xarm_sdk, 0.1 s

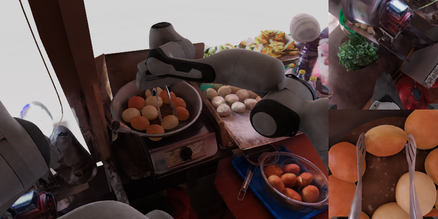R 654 109 253, -4 1 -100, -18 98 1, 57. L 154 512 408, 0 -1 -100, 75 -66 0, 78. Camera -242 279 983, 72 -15 -67, -20 -98 0
right.set_servo_cartesian([653.8, 109.0, 253.2, 179.2, -2.1, -169.6])
right.set_gripper_position(626)
left.set_servo_cartesian([154.1, 512.0, 407.6, 179.7, 0.2, 48.7])
left.set_gripper_position(850)

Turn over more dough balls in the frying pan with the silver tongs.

right.set_servo_cartesian([643.7, 105.1, 243.6, 180.2, -1.5, -170.0])
right.set_gripper_position(619)
left.set_servo_cartesian([154.1, 512.1, 407.6, 179.7, 0.2, 48.8])
